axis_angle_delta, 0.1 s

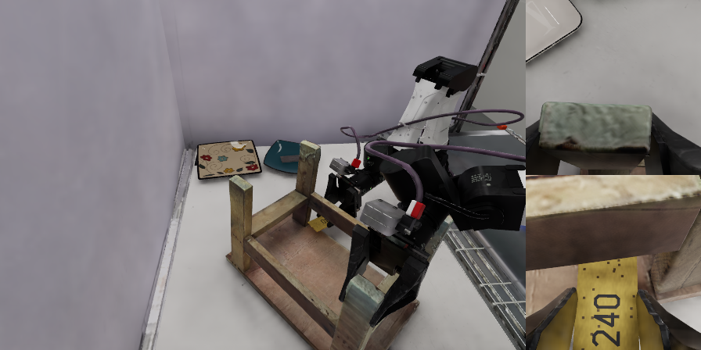R 387 -85 63, 85 45 -27, 47 -88 0, 37. L 432 247 229, 73 61 -32, 63 -77 -2, 48. Camera 583 472 644, -5 -79 -61, -100 6 0

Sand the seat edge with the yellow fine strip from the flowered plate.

right position: 0.2 0.0 -0.6; rotation: -0.29 0.95 -0.14 1.3; gripper: 0.0
left position: 0.0 0.0 0.0; rotation: 0.45 0.85 -0.27 0.1; gripper: 0.5
